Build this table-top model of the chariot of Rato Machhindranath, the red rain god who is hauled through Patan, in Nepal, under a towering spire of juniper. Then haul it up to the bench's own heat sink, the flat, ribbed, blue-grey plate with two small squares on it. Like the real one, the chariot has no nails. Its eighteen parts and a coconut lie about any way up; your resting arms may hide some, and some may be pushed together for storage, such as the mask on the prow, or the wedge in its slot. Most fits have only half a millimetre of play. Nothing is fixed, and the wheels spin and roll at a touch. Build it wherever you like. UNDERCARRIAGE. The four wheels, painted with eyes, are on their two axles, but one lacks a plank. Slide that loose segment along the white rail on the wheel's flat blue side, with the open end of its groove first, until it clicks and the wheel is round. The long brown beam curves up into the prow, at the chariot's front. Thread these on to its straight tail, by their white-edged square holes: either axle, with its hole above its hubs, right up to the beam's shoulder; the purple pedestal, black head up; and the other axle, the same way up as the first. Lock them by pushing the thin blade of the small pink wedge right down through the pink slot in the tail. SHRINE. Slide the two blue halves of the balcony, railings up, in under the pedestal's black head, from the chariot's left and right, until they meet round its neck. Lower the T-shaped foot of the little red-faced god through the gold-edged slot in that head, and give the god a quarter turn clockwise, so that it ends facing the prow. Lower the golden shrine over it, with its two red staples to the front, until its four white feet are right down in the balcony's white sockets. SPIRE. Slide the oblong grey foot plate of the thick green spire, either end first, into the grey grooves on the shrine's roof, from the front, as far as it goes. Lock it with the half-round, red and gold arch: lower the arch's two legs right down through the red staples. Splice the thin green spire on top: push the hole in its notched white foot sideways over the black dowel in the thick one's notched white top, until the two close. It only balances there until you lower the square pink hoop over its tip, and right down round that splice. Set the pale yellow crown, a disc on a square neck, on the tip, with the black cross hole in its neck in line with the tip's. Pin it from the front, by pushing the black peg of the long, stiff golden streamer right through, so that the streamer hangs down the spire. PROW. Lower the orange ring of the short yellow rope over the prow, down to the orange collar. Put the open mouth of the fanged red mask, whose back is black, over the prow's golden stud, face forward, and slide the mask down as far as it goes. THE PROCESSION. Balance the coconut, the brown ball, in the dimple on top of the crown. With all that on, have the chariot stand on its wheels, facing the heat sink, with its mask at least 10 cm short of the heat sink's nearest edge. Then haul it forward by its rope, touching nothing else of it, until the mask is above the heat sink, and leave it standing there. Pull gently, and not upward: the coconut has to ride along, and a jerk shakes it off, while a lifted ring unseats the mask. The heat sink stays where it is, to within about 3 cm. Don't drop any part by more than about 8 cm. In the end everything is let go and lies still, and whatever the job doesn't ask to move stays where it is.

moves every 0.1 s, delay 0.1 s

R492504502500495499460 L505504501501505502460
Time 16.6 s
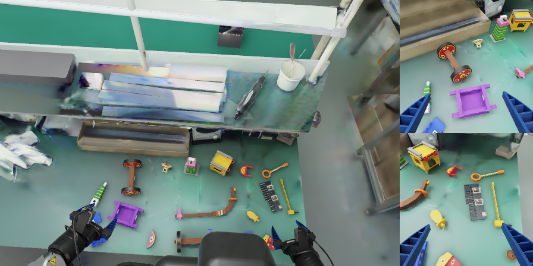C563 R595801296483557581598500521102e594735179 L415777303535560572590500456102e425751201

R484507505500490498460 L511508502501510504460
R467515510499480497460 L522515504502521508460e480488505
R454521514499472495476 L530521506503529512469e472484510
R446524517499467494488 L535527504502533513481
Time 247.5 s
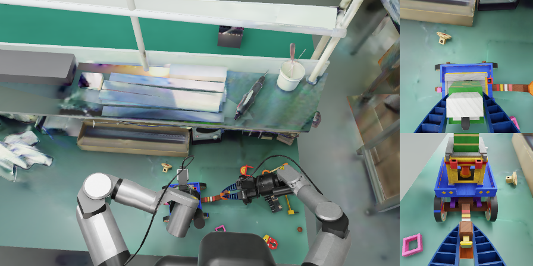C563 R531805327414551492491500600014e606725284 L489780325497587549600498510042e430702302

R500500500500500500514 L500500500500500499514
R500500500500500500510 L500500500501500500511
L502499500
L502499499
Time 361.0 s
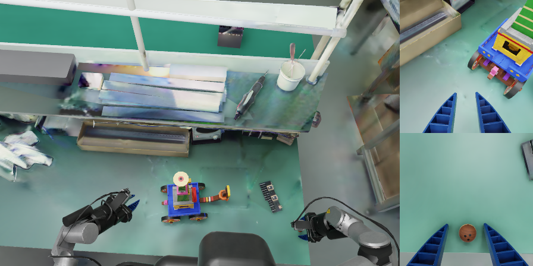C563 R623838295475597501502500600050e630713260 L440792319549567556575500434026e401734216

R500501501500500500460
R500501501500500500460
R500500501500500500473
R500500500500500500488
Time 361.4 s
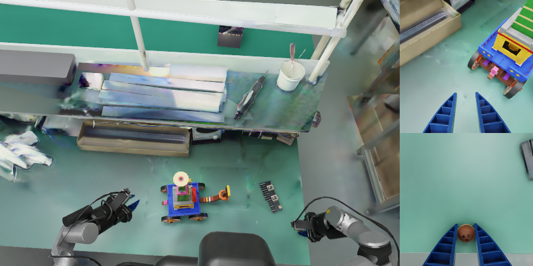C563 R623839295475597501502500600023e630713260 L440792319549567556575500434026e401734216

R500500500500500500488
R500500500500500500488
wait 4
R500493500
R500485500
R494470502
R487458503500499501490
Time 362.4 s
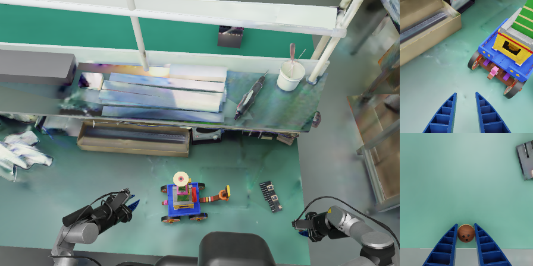C563 R623834295475597501503500600023e631709259 L440792319549567556575500434026e401734216

R473450506500498504490
R463447507500499505490
R455446509501498507490
R453447509501498507490e503476484
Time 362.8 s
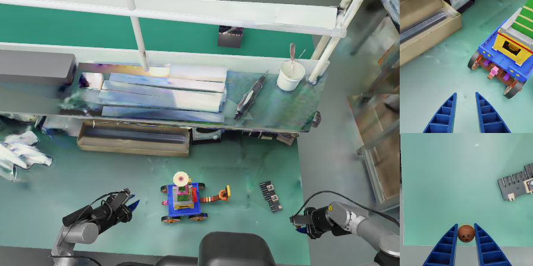C563 R612815296470595499502502600023e633695255 L440792319549567556575500434026e401734216

R452448510501498507490e502481486
R451448510501498508490
R451449510501499508490
R451449511502499507490
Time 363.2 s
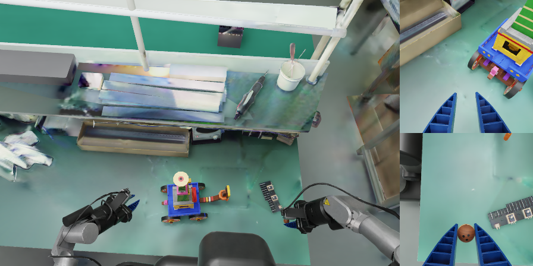C563 R590792299458591499501502600023e634687250 L440792319549567556575500434026e401734216

R450449511501498508490
R450449511501498508490
R450451512501498508490
R448451510501497509490
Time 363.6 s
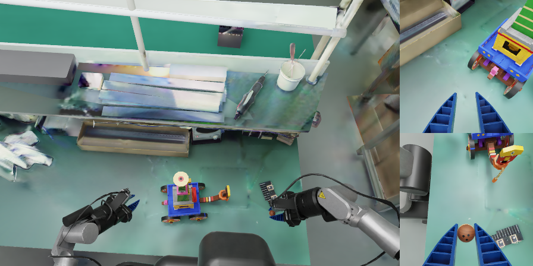C563 R572774302450586498501503600023e633683251 L440792319549567556575500434026e401734216

R448452511501498509490
R448453511501498509490
R446454511502498510490e495506520
R446455512502498510490e493508523
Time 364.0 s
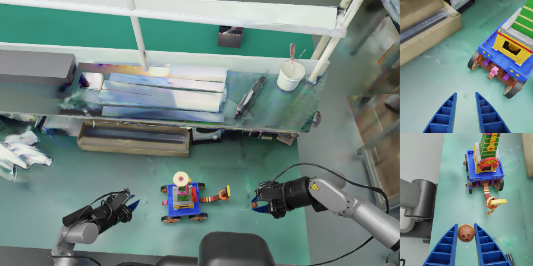C563 R551755306439579497499503600023e630682257 L440792319549567556575500434026e401734216

R445457511500498511490
R444458513500498512490
R442460516501498513490
R441463516501498514490
